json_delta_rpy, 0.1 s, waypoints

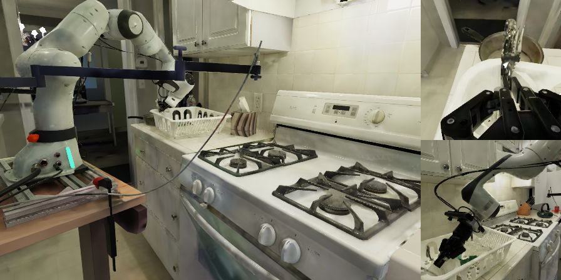R 695 324 120, 10 84 -54, 99 -14 -3, 7. Camera -278 -930 323, 73 64 -25, 66 -75 1

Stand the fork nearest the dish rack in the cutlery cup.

{"arm": {"position": {"x": 1.4, "y": -0.4, "z": 1.3}, "rotation": {"roll": 0.7, "pitch": -1.3, "yaw": 0.6}, "grip": 0.40}}
